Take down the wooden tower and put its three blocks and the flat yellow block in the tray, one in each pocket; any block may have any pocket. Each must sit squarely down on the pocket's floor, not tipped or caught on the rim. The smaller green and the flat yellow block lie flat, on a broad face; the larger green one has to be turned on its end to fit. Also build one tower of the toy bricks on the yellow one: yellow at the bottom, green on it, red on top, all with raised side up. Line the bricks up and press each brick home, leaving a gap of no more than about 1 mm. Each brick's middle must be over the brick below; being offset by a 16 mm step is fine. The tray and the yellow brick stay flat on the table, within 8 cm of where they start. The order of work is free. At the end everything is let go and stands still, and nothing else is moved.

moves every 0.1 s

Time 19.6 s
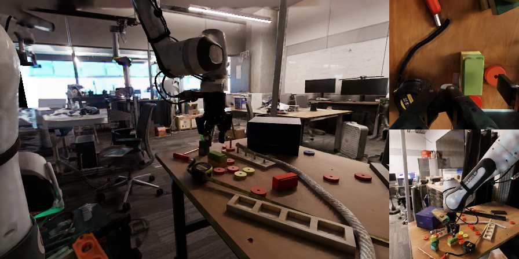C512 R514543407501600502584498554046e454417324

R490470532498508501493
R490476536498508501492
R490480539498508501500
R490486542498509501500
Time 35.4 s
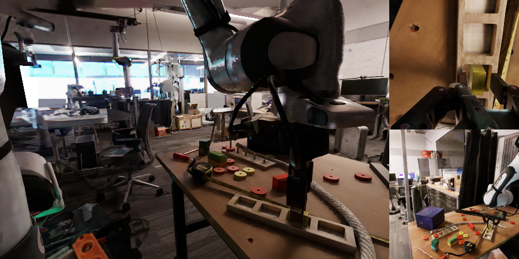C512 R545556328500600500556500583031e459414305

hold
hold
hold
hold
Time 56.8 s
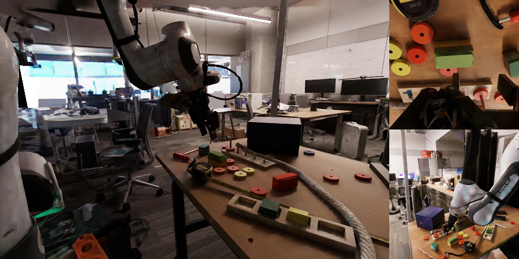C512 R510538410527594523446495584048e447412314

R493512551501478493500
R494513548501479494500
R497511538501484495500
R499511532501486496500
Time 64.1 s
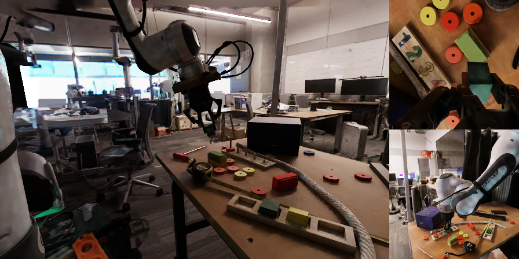C512 R512533408529596495405529509027e448413317

R498489445478480498490
R499491444478480498490
R500493443478480497490
R500494443478480497490
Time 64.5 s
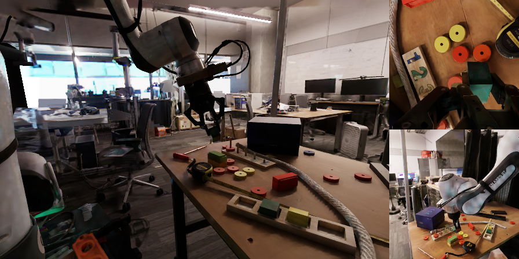C512 R514532394534592481406531485027e445412313

R500495443478480497490
R500497443478481498490
R501498443478481498490
R501499444478481498490
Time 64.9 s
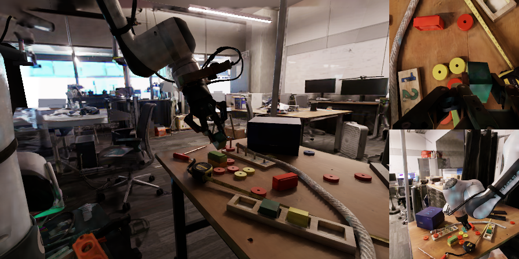C512 R516533380542586469412529461027e443411310

R502501444478481497490
R502503445478481497490
R502505446478481497490
R502506446478481498490
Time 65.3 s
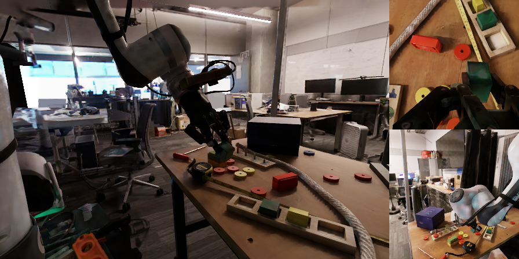C512 R518537366551576461423521440027e442410309

R502508448478481498490
R502508452480483498490
R501505462484487498490
R501505469487489499490
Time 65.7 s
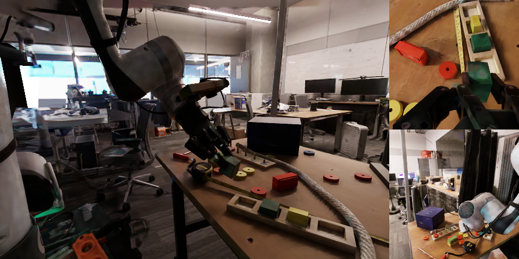C512 R519542354560568457434511426027e442410308

R501504475488491499490
R502505478489492499490
R502506480490493499490
R502506483492495499490
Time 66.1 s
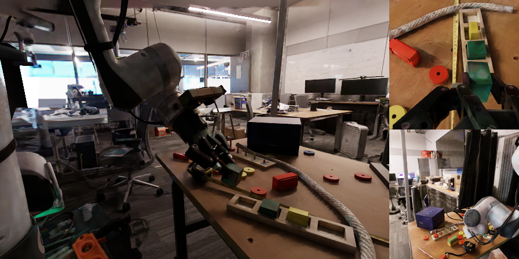C512 R519544349564563457441505419027e442410309

R501503487494497499490
R501502489496499499490
R501502491496499499490
R501504491497500499490
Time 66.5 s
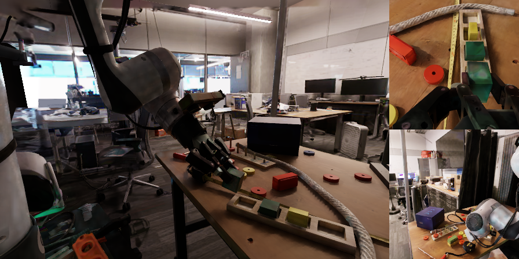C512 R519546347566562457444502417027e444411310

R501505490497500499490
R501505491
R501503492
R501500493
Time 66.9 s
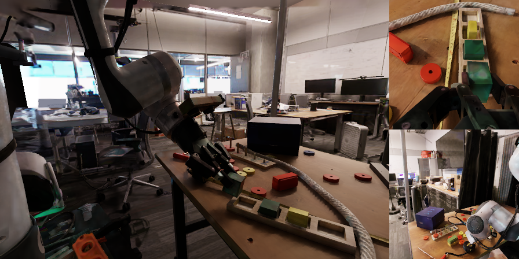C512 R519548346566561457445501417027e445411311

R501498494
R501497495
R501497495
R501497495
R500497495
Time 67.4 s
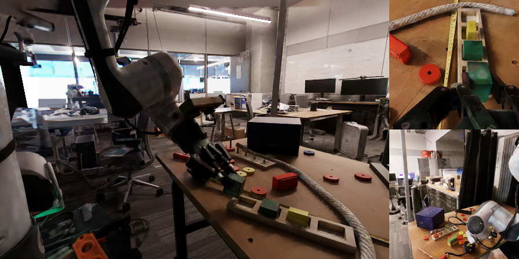C512 R520548345566561456444500417027e445411311

R500498497
R499498498
R499498499
hold
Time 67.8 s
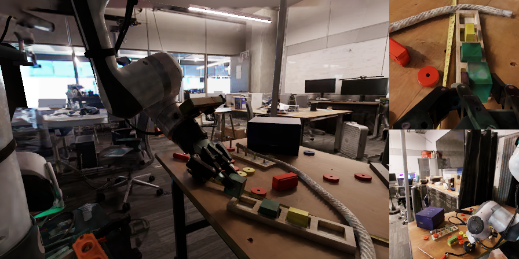C512 R520548345566560455444500417027e445411311

hold
hold
hold
hold
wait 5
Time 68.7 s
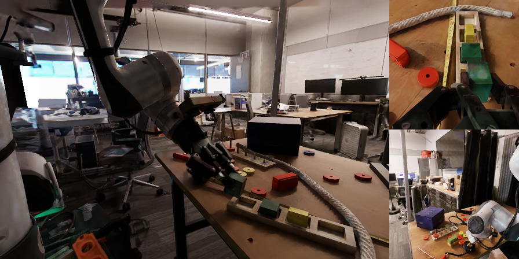C512 R520547344566560455444501417027e445411311

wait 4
R501501499
R503501498
R507502495
R511503492
R514504491
R515505491
R513507494
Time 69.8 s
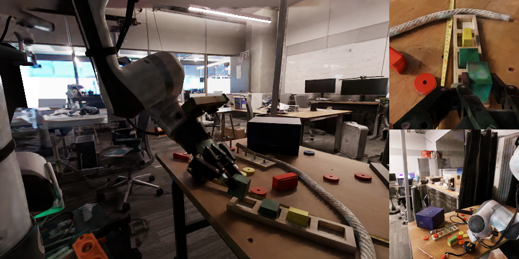C512 R522547342566559454443501418027e445411311

R510510497
R507512500
R505515501
R505516502
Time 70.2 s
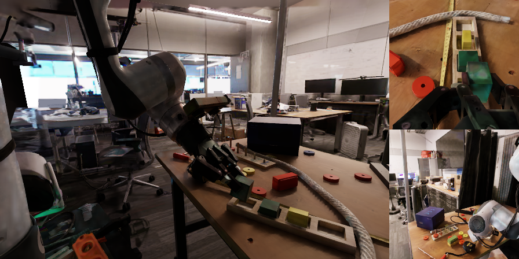C512 R523548341566559454443500418027e446411311

R506517502
R507516501
R509515501
R511513500
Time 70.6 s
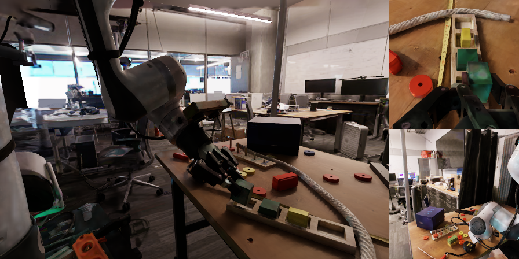C512 R523549340567559454443500418027e447412312

R512512500
R512512501
R511512501
R509513503500499500490
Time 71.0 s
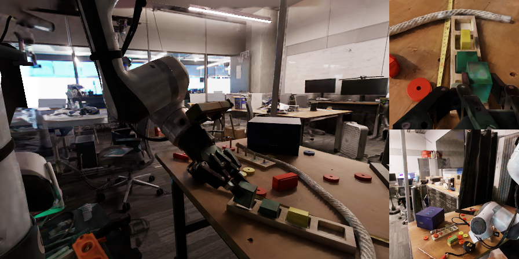C512 R524550339567559454443500418027e448412312

R508514504499499498490
R507514505497499494490
R506513506494499491490
R504513508493499489490
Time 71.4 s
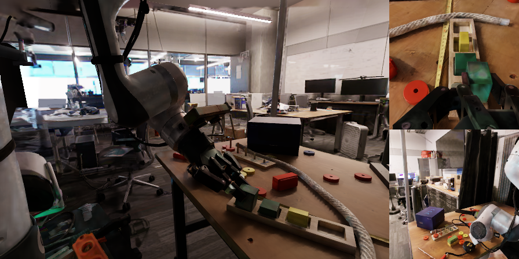C512 R524551338569553451443500418027e450413315

R503513511492498488490
R504513511494498490490
R505513511495499493490
R506512510497499496490
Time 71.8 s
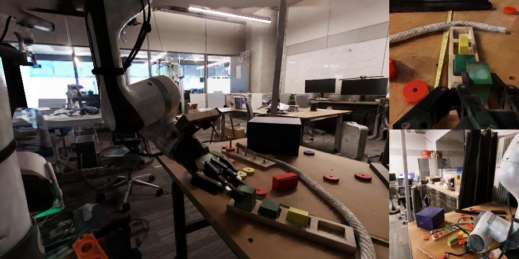C512 R524551339574543448443500418027e454416321

R506512509
R505512508
R505512508
R504512507
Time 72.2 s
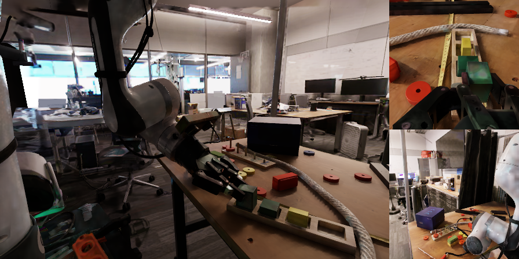C512 R525552340575541448443500418027e455417323

R503512506
R501511504
R501510503
R500510503
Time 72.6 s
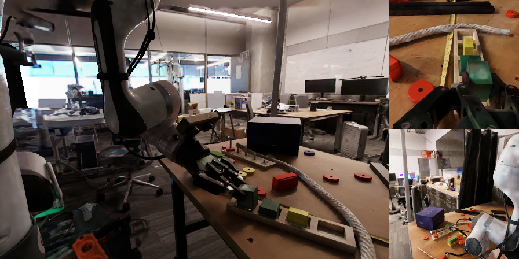C512 R525552340575540448443500418027e456418324

R500510502
R500510502
R501509502
R501509502
R501509502
R500509502
R500509502
R500509502
R500509502
R500507502
R500505501
R500502501
R499498501
R498498502502499503490
R497497503503499503490
R497497504503499504490
R496498505504499504490
R496498503503499504490
R496498502502500504490
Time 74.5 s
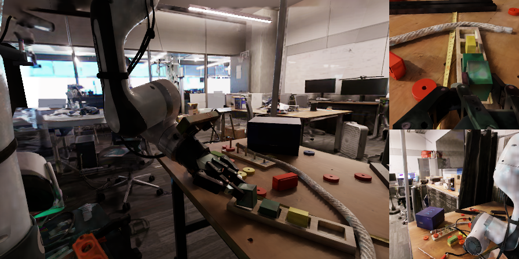C512 R525552342575541449444501417027e455417324

R496498500502500503490
R496498500501500503490
R496498500501500503490
R497497500501500503490
R497498499501500503490
R497497498
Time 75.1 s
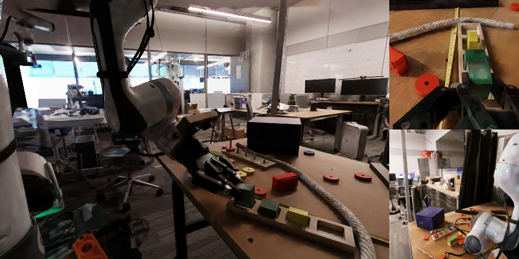C512 R524553343575544450444501417027e455417323

R499495495
R500495494
R501496495
R501497496
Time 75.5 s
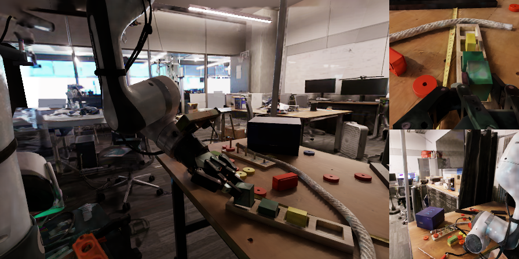C512 R524552342574545450444500417027e454416322

R501498498
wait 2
R501501500
R501502500
R501505500
R501507501
R501510501
R501512501
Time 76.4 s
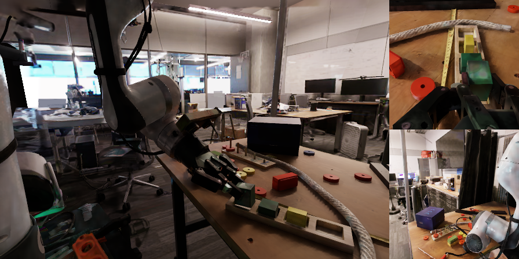C512 R524552341574544450444500417027e454416322

R501513502
R502512503
R502511503
R502511503
R502511503
R502511503
R502511503
R502511503
R502511503
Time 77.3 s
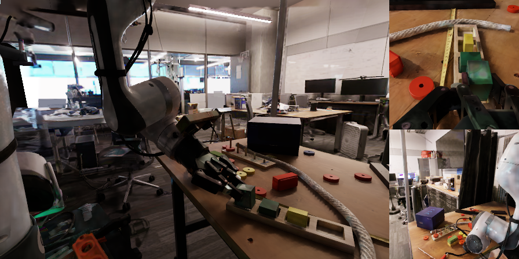C512 R524552341574544449444500417027e454416323

R501511503
R501511503
R501511503
R501511503
R501511503
R501510503
R500509504
R500508504
R499506504
R499504505
R498504505
R498503505
R498504505
R498504505
R498505505
R498505505
R499507505502500501490
R499508505
R499509505503500502490
R499510505503500503490
R499511505503500503490
R500511505503500503490
R500511505503500503490
R500511505503500503490
R500511505503500503490
R500511505503500503490
R500511505503500503490
R500511505503500503490
R500511505503500503490
R500511505503500503490
R500511505503500503490
R500511505503500503490
R500511505503500503490
R500511505503500503490
R500511505503500503490
R499509504503500503490
R499507504503500503490
R499503503504500504490
R499499502504500504490
R499497502507500509490
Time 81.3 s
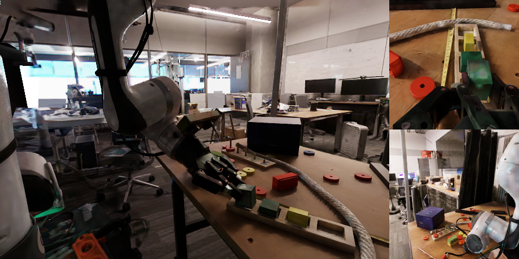C512 R524552341574544449444500417027e454416322

R499496502509500512490
R499496502511499516490
R498495502512499517490
R497497501510499514490
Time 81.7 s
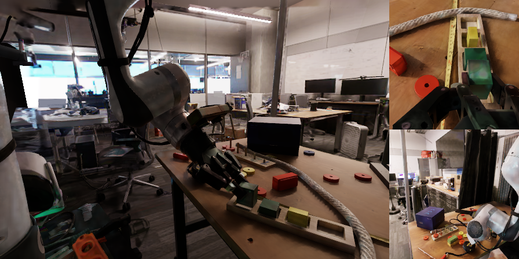C512 R525552342567558454443501418027e451413316

R495498500508499511490
R494501499504498507490
R493503499502498504490
R493504499501499503490
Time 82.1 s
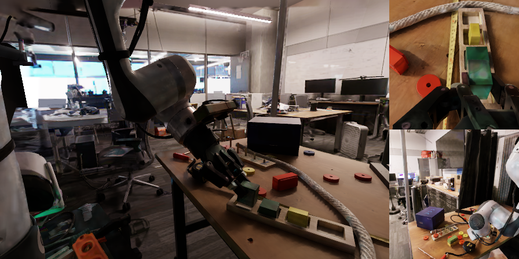C512 R526552342564563457443502418027e450412312

R493505499501499503490
R493505499501499503490
R493505499501499503490
R493505499501499503490
R493505499501499503490
R493504499501499503490
R493504499501499503490
R493504499501499503490
R493504498501499503490
R494504498501499503490
R494504498
R496501497
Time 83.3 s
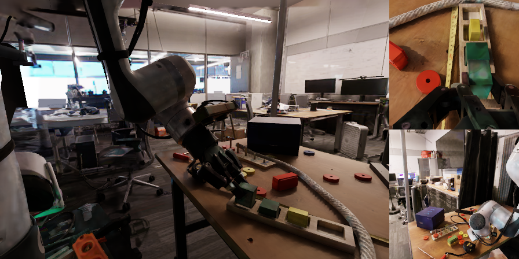C512 R525553343563565458444502417027e449412312

R497501497
R499498497
R502496499
R503494501
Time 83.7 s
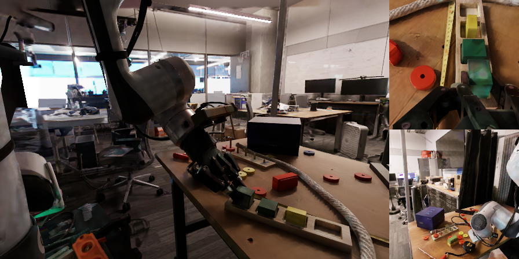C512 R523554342562566458444500417027e450412312

R503494501
R503494501
R503496501
R502497500
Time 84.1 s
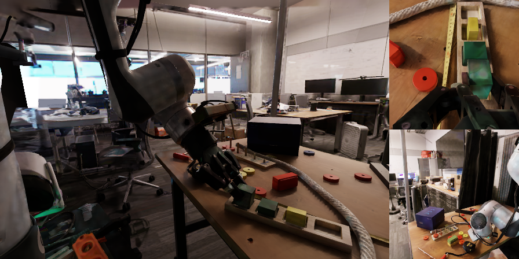C512 R524553342563566459444501417027e449412311

hold
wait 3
R502500499
R503500498
R504501497
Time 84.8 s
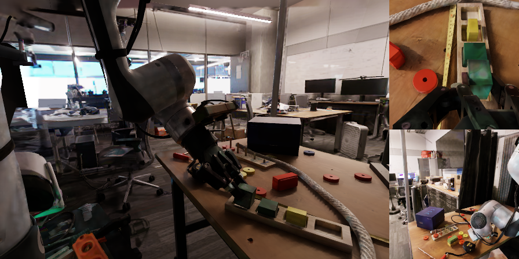C512 R524553342563566458444501417027e449412311

R505501497
R506501497
R506502498
R506503499
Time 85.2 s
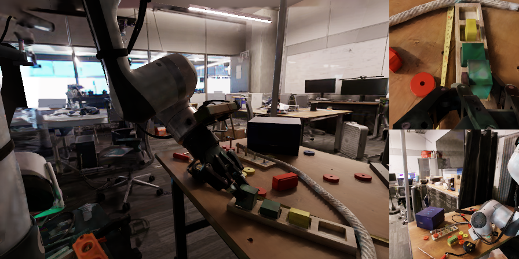C512 R525553341562566457443501418027e449412311

R505504501498499497490
R504506502497499495490
R503507503495498491490
R501508506494498489490
